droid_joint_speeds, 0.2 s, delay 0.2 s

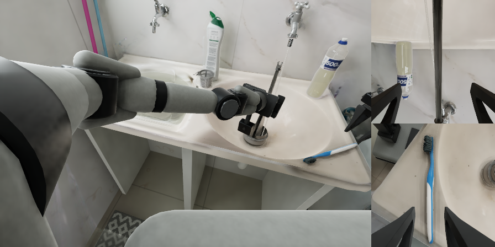R joints -17 107 -21 -105 30 -34 -78, 382 -380 89, -13 44 -89, 96 29 0, 34. L joints -64 12 -84 -88 -102 1 -29, 548 -195 79, 69 -60 -41, 64 76 -4, 79. Torso joints 617. Base. Camera 62 61 457, 70 1 -72, 0 -100 -1

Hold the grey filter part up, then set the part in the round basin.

[0.00, 0.00, 0.00, 0.00, 0.00, 0.00, 0.00, 0.62, 0.00, 0.00, -0.01, 0.00, 0.00, 0.01, 0.00, 0.11, 0.000, 0.000, 0.000, 0.00]
